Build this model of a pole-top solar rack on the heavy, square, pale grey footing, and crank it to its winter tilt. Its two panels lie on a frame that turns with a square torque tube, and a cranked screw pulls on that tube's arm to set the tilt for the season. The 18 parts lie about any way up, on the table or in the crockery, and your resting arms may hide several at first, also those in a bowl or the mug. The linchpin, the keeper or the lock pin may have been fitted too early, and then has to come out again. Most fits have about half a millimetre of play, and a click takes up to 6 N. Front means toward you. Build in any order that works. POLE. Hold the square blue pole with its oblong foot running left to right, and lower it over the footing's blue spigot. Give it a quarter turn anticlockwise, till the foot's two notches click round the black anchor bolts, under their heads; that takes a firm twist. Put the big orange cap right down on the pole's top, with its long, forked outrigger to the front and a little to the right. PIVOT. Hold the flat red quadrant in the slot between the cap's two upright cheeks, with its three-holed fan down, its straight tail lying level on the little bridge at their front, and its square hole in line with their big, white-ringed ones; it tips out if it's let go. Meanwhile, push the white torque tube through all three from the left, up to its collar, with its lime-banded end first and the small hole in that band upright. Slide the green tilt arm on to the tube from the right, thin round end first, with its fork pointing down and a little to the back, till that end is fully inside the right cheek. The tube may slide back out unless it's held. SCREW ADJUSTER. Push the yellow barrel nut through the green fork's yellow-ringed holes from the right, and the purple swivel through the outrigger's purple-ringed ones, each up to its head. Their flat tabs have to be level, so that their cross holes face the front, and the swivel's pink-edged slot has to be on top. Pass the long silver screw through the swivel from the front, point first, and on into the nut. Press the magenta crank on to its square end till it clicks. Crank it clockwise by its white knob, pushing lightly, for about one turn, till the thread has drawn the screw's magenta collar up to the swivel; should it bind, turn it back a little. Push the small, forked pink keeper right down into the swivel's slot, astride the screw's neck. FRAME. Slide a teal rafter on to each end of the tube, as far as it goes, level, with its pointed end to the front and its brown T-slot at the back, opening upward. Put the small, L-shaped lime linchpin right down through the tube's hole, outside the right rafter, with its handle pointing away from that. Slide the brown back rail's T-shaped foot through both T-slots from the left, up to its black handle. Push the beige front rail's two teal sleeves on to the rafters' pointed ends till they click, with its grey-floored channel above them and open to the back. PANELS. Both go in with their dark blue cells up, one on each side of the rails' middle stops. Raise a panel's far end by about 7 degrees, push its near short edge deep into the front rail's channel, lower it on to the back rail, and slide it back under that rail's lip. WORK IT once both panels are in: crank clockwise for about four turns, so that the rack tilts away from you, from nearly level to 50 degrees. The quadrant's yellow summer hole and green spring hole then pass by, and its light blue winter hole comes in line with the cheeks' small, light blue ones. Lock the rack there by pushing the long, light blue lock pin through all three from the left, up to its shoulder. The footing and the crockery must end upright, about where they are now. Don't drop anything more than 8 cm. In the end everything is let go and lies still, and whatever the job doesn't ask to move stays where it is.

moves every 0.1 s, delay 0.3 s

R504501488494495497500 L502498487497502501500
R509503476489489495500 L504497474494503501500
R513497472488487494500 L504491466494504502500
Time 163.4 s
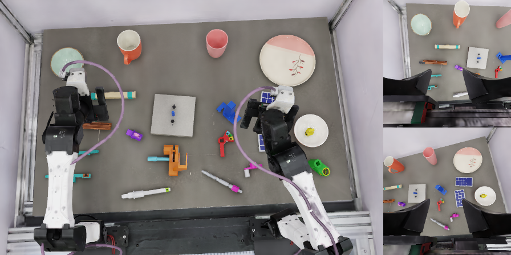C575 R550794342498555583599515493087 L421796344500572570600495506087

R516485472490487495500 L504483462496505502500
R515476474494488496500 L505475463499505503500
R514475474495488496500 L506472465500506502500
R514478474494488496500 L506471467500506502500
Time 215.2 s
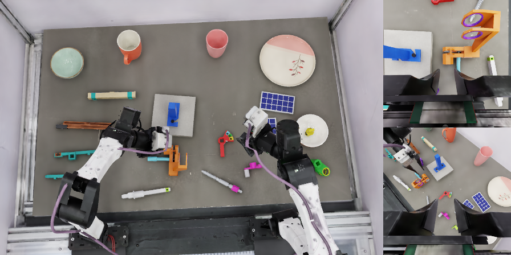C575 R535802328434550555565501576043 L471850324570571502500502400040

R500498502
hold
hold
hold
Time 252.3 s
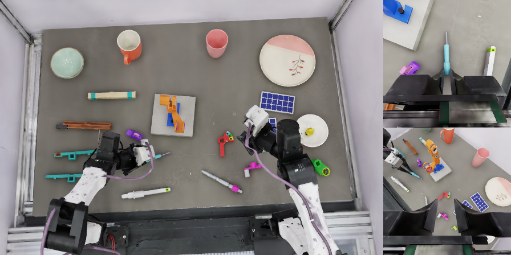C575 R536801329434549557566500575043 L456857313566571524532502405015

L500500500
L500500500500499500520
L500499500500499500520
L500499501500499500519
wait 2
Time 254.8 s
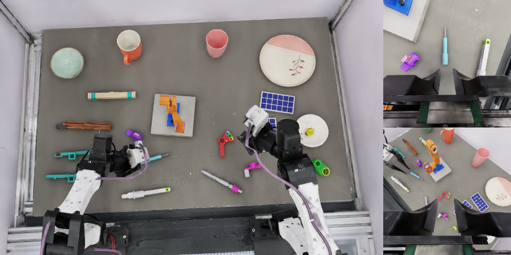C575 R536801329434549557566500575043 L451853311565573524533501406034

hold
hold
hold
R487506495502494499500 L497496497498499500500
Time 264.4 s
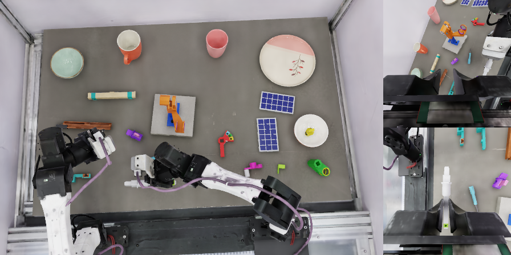C575 R464834292424563482493520598012 L438792319564551557540541418034

R520458505485504503490 L515483491512517511500
R520458505485504503490 L516483490512517511500
R520457504485504503490 L516484489513517511500
R520457503485504503490 L515484489513516510500
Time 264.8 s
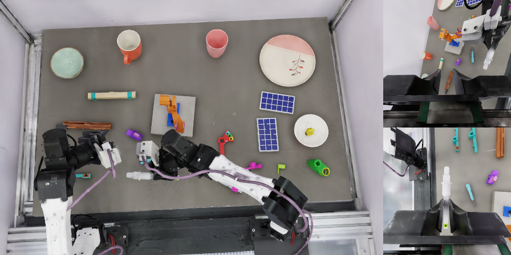C575 R468824297422559481499530595012 L441788318567551554524554419034

R521457502485504503490 L515485488513516510500
R521457502485504504490 L516483488513517510500
R522458501485504504490 L516482487513517510500
R522458501485503503490 L516482487513517510500
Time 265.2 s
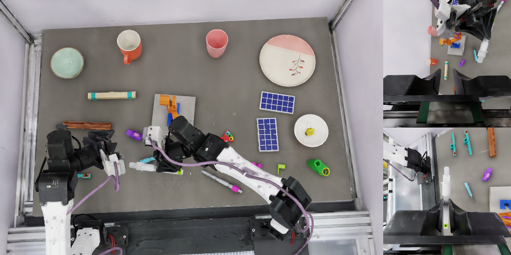C575 R471814301419555480505540591012 L445784316569551551507565424034

R522457501485503503490 L515484486513516510500
R522458501486502503490 L514484488514515509500
R522462501487502502490 L513483491514513509500
R521468500489500500490 L516485496513511507500
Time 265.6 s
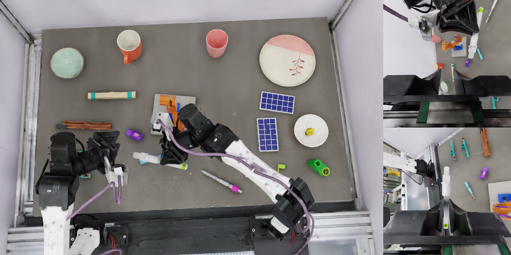C575 R475803306416551481510550586012 L449779313572551547490574434034

R519474499490499500490 L519487500511508505500
R516482497491498499490 L517491502509506503500
R513491497492498499490 L514495504506504502500
R510494498494498499490 L510500503503502501500
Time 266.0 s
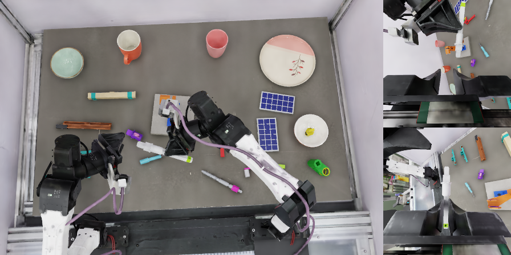C575 R479791310414547482512554583012 L454776312573551544478580444034

R507494499496498500490 L510505502
R506493500498498501490 L510507501499502500500
R506493500499497502490 L509507500498502500500
R506493501499497502490 L509506500498502500500
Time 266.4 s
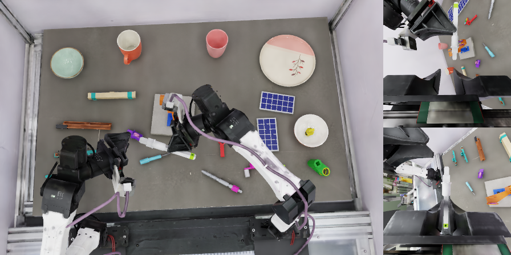C575 R480788311414548481514556581012 L456775312574550545475582449034

R506493502499497502490 L509507499497502500500
R505495500498497502490 L508507500497502500500
R505497498498497501490 L506506500
R505499496498497501490 L505505501
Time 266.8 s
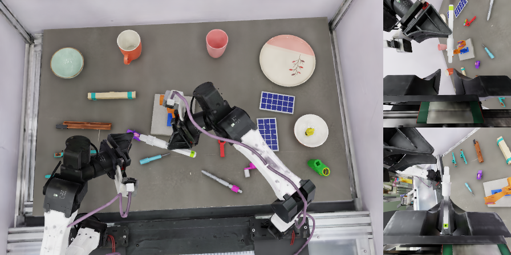C575 R480785312413547482513556582012 L458776312574551544474582449034

R505499496498497501490 L505505501
R505500496498497501490 L505505501
R505500496498497501490 L505505501
R504500496498498501490 L504504501
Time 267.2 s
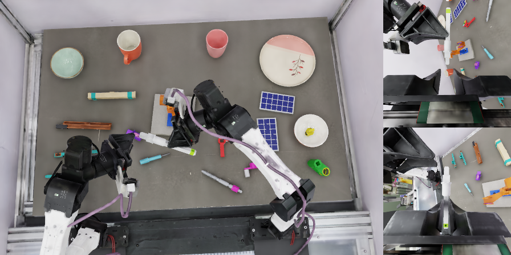C575 R480785313413547483513555582012 L459776312575551543474582448034

R503500497 L503503501
R502500497 L501501501
R502501498
R501501499
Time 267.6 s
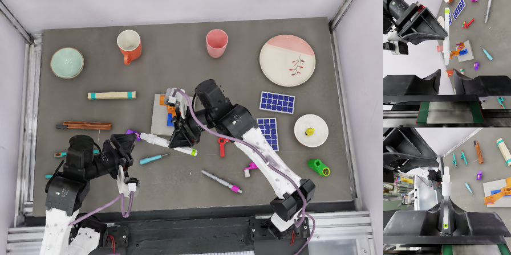C575 R481784313413546481512556582012 L460777312575551541474581447034

R501502499
hold
hold
hold
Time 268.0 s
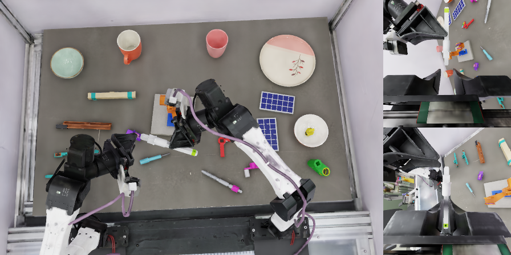C575 R482784313413545480511557581012 L460777312575552541474581447034

hold
hold
R500498500
R500497500
R500497500
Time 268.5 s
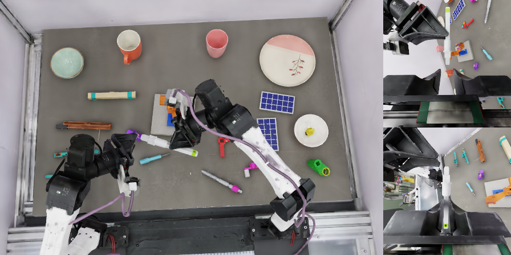C575 R482785312413546479511558581012 L460777312575552541474581447034

R500497500 L503502503
R500497500 L506504506501500501500
R500498500 L508506508
L510508508
L509508508
L508506508
L507505507
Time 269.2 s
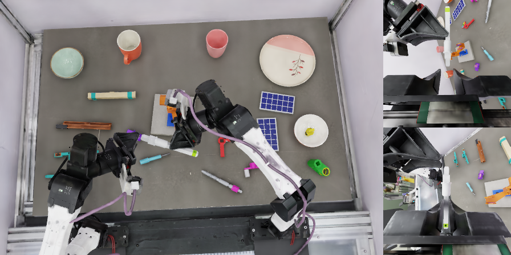C575 R482785312413545479511557581012 L462778313575552541473581448034

L506505506
L506506504
L507507503500500500500
L506505502
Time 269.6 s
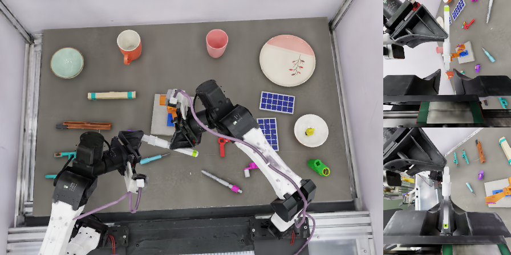C575 R482784312413545480511557581012 L464780315575552541472581448034

L503503502
L502502502
L501502502
L501502501
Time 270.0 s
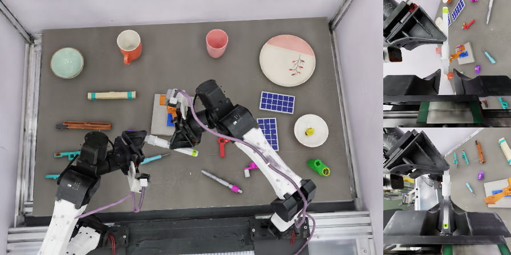C575 R482784312413545480510557581012 L466782315575552540472580448034

L501502501
hold
hold
hold
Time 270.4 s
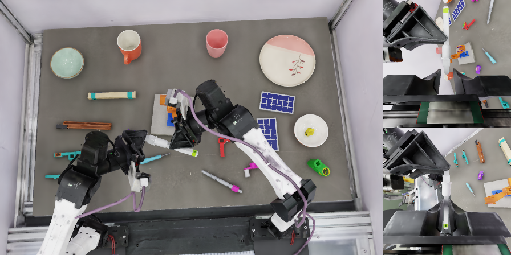C575 R482784312413545480511557581012 L466782316575552541472581448034

hold
L500500500499500500466
L500500500499500500466
L500500500499500500478
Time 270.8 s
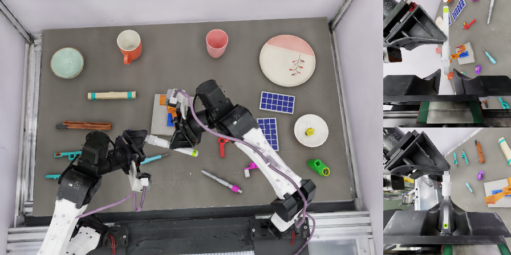C575 R482784312413545480511557581012 L466782316575552541472581448034

L499500499500500500489
L499500499500500500488
L499500499499500500488
hold
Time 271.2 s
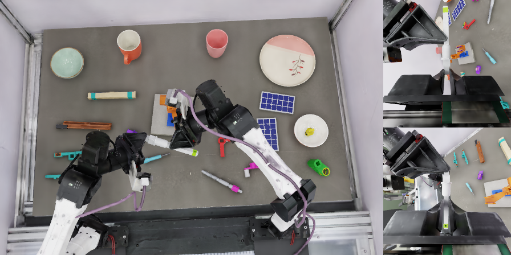C575 R482785312413545480511557581012 L466783316575552541472581448013

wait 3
R500500500500499500520
R500500500500499500520
R500500500500499500519
L501496500
L501493500503501499490
L501493500503501498490
L501493501503501499490
